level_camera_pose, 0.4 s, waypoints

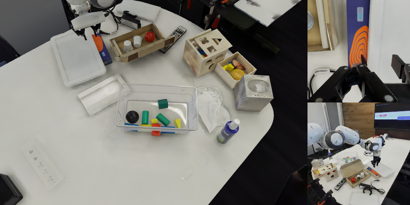R -302 824 780, 0 100 0, -91 0 -41, 46. Camera 941, 0 89 46, 100 0 0
R424706445500600500409500459046

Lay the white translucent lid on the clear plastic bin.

R425710445499600500408499460046
